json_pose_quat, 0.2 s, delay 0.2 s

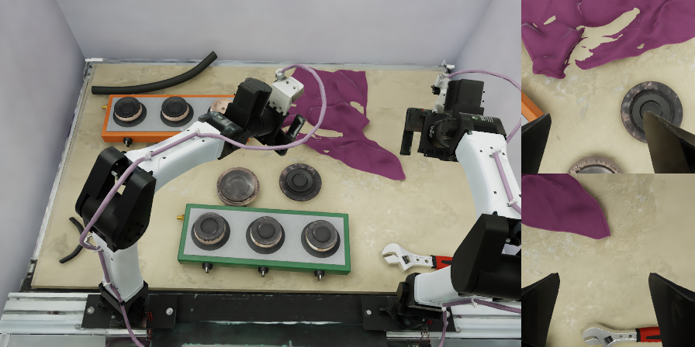R 337 -355 163, 54 -8 -84, -15 -99 0, 87. L 401 -21 157, 59 -57 -58, -70 -72 0, 87. Camera -175 32 962, 49 -1 -87, 1 -100 1
{"right": {"position": [0.337, -0.355, 0.163], "rotation": [0.021, 0.956, -0.074, 0.282], "gripper": 0.087}, "left": {"position": [0.401, -0.021, 0.157], "rotation": [0.173, 0.822, -0.334, 0.427], "gripper": 0.087}}

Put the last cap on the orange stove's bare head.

{"right": {"gripper": 0.088}, "left": {"position": [0.375, -0.080, 0.137], "rotation": [0.194, 0.803, -0.365, 0.430], "gripper": 0.088}}
